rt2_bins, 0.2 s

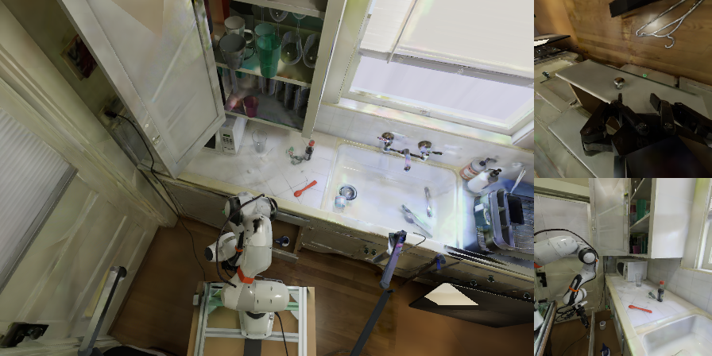R 302 61 -249, 25 -54 -80, 23 84 -50, 66. Camera -95 -33 1493, 45 -1 -89, 0 -100 1

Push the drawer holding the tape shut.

0 150 121 128 126 125 130 67
